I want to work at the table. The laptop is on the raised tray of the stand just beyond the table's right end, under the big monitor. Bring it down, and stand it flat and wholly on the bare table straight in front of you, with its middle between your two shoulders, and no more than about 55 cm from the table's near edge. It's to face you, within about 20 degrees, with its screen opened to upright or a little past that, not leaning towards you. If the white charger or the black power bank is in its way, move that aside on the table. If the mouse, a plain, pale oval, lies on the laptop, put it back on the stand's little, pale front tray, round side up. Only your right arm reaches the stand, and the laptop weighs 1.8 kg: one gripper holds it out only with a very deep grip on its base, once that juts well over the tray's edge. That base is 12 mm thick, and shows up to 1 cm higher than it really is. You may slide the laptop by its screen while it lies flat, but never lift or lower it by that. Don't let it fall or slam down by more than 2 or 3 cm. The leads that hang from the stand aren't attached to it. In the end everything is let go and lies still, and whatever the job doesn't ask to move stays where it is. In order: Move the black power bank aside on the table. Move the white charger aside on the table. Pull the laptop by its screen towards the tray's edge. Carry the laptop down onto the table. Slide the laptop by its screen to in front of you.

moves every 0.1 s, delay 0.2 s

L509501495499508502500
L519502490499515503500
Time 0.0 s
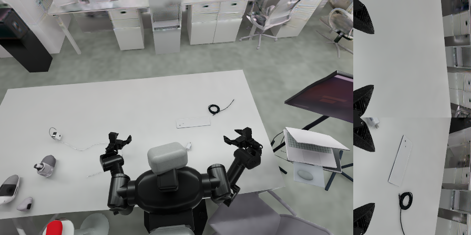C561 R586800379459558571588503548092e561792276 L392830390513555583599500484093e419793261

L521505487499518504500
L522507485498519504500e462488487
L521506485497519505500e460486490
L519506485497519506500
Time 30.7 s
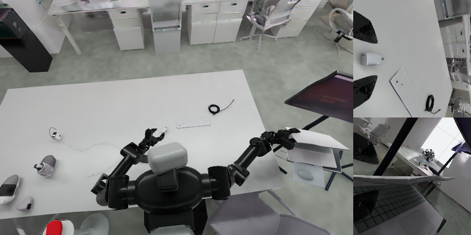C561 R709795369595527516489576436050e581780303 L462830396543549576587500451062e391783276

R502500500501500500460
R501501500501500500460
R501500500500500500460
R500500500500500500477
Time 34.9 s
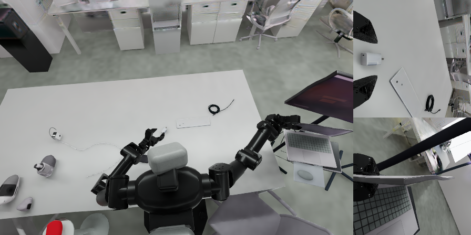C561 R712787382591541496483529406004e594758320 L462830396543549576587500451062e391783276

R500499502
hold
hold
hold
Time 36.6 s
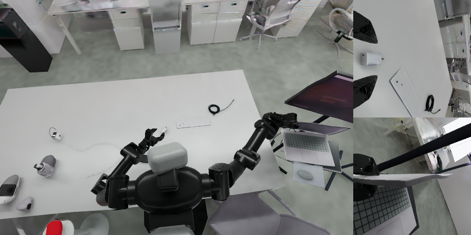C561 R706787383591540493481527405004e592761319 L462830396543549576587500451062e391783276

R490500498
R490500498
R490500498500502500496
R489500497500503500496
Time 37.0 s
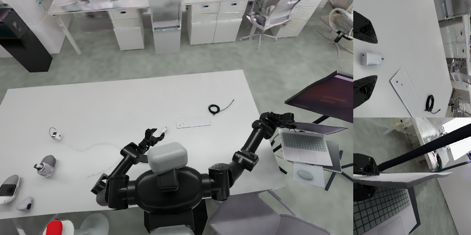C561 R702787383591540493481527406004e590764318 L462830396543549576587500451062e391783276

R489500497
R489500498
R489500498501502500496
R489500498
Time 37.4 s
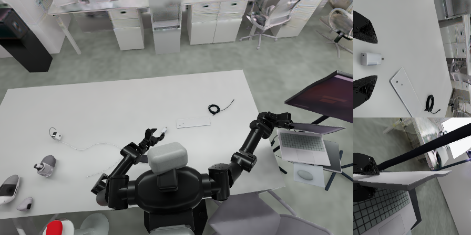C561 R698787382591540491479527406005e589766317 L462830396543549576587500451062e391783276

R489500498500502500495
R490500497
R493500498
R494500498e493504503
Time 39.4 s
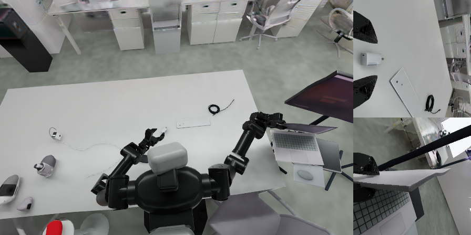C561 R686787382591540490478527406006e580774316 L462830396543549576587500451062e391783276

R498500497
R499500497
R499500497
R499500498
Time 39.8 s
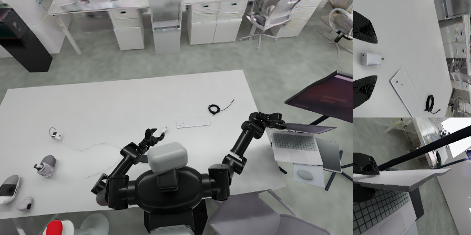C561 R685787382591540490478527406006e578774317 L462830396543549576587500451062e391783276

R499500498
R499500497
R499500497
R499500498
R500500498501502501535
R500500497501502501535
R500502497500501501529
R500504497499501501511
R500503499
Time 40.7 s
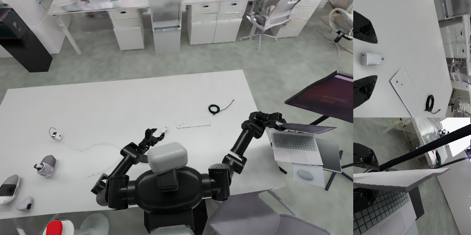C561 R685786381591540490477528407037e578774317 L462830396543549576587500451062e391783276

R500502500
hold
hold
R494500500500500500506
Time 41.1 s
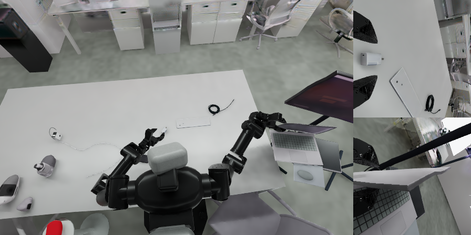C561 R685787381591541489476527407039e578774317 L462830396543549576587500451062e391783276

R488500501500500500506
R484501503500499500505
R484502504
R484501503e485506503
R484501503e484505504
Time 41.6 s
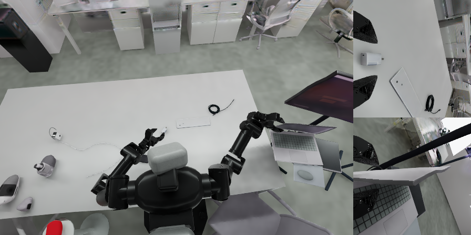C561 R680786381591541489476528407044e575776317 L462830396543549576587500451062e391783276

R484502504
R487501502
R486502502501500500505
R485502502501500499505
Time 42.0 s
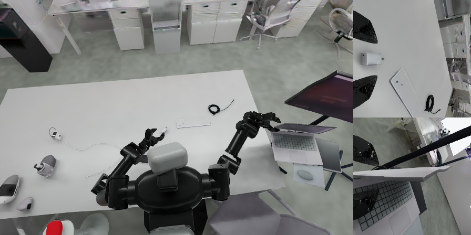C561 R675786382591541489476528407045e570778317 L462830396543549576587500451062e391783276

R484503502501500499500
R484503501502500500500
R484503501
R486502501502500499500
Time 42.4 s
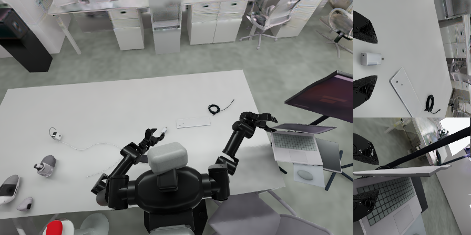C561 R669787382591540489476530408049e567780316 L462830396543549576587500451062e391783276

R491506498506500498500
R495510493510500497500
R497513490511500497500
R498514489510500497500
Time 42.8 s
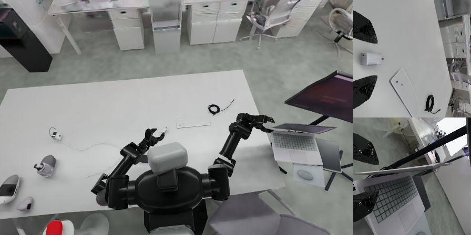C561 R665788381592538493477539411049e563783313 L462830396543549576587500451062e391783276

R498514490511500497500
R498514489511500497500e502509477
R498510493506500498500e510505480
R500508494505500497500
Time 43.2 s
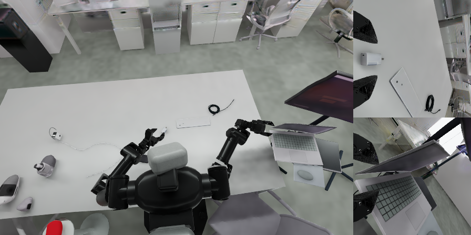C561 R665793377593536499478555420049e559787306 L462830396543549576587500451062e391783276

R498510494510500497500
R497515490511500497500e501505481
R498512492506500499500e511502482
R500509494505499497500
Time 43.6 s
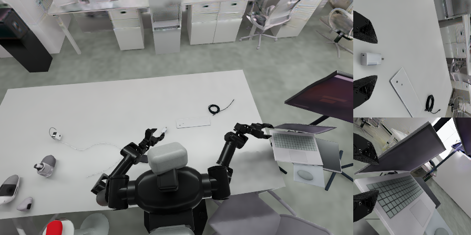C561 R664796374595532503480567428049e560789300 L462830396543549576587500451062e391783276

R499509493509500496500
R497516490510500498500
R498511493506500499500e510500487
R499510492506500498500e514499487
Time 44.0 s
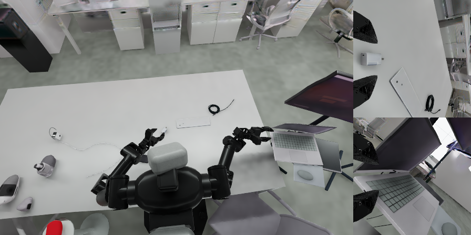C561 R664799371596527507483576437049e562790295 L462830396543549576587500451062e391783276

R500508495509499495500
R497515492510500497500
R497511494506500499500e506500493
R499510493506500499500e510499491
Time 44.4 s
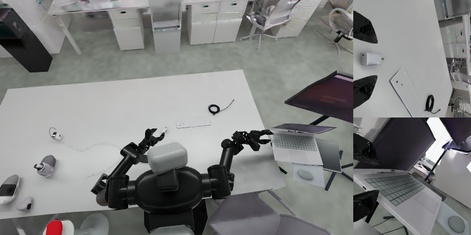C561 R665803368597522510486584448049e563790292 L462830396543549576587500451062e391783276

R499508494509499496500
R497514491510500496500
R497511493506500499500e504500496
R498510494506501499500e508499495
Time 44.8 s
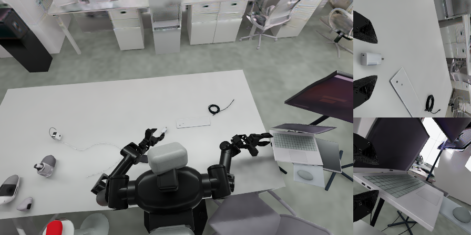C561 R664806365598516512490591459049e564791290 L462830396543549576587500451062e391783276

R499506495508500496500
R497511495508499497500
R498510493508500498500
R499508492507501499500e501500496
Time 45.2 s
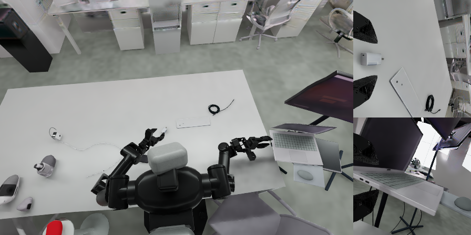C561 R664809362598512514493595469049e564791289 L462830396543549576587500451062e391783276

R499507493507501499500e503500495
R499504497506499497500
R498505496505500498500
R499507495505500499500
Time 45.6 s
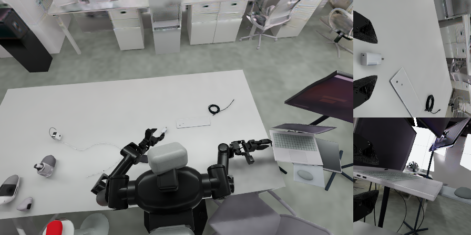C561 R664811360599508514495598480049e562791287 L462830396543549576587500451062e391783276

R500505496505500499500e501500496
R499504496504500499500e505499496
R499502498503500499500
R499503498503500499500
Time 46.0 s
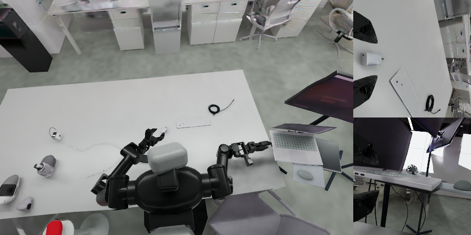C561 R664814358599506514496599486049e561792286 L462830396543549576587500451062e391783276

R499504497504500499500
R499505497504500499500
R499504496504500499500e504499496
R500504496503500500500e506499495
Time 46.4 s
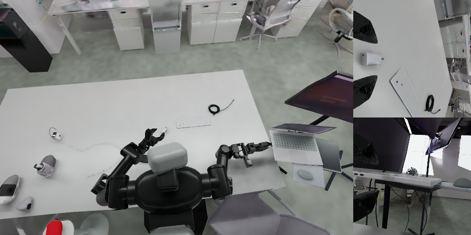C561 R664815357599503515498600491049e561792285 L462830396543549576587500451062e391783276

R500501499503500499500
R499503498504500499500
R499506496504500499500
R499505495504500499500e505499495
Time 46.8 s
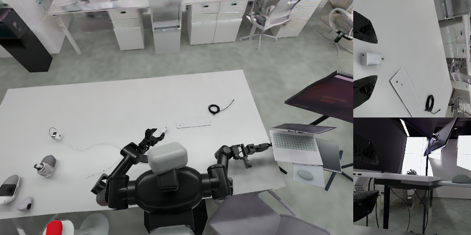C561 R664816356599501515499600497049e561792284 L462830396543549576587500451062e391783276

R500504497e508499496
R500499501
hold
hold
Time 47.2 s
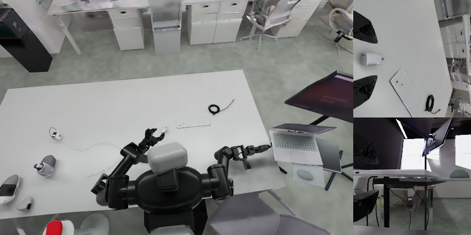C561 R664817354599500514500600500049e562792283 L462830396543549576587500451062e391783276

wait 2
R505500502
R511500502
R516498501
R516498500
R516499501e516495504
